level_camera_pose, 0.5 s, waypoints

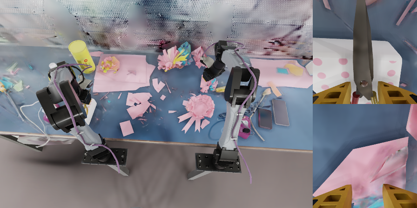R 315 845 617, -9 99 13, 86 1 51, 29. L -365 812 435, 3 100 0, 97 -3 -23, 25. Camera 876, 1 89 46, 100 -1 0
R579711404491599513586501551029 L409703359503600500597497477025

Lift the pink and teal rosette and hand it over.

R579711404491599514586501551028 L408702359500600500597500477000
